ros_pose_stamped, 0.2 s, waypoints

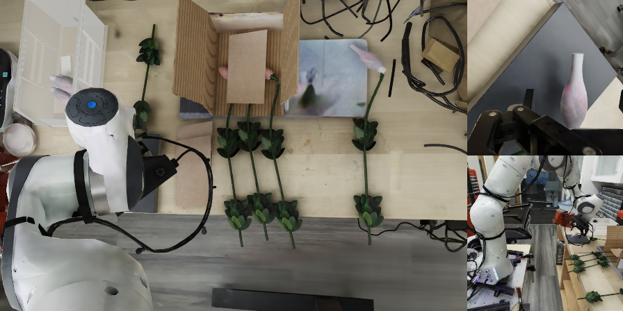R 510 363 60, -26 28 -93, -62 69 38, 88. Camera 469 -8 865, 12 15 -98, 2 -99 -15
pose: {position: {x: 0.5097, y: 0.3625, z: 0.0597}, orientation: {x: 0.352, y: -0.916, z: -0.180, w: 0.070}}
gripper: {position: 0.0880}

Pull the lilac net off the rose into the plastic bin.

pose: {position: {x: 0.5161, y: 0.3692, z: 0.0517}, orientation: {x: 0.353, y: -0.915, z: -0.181, w: 0.070}}
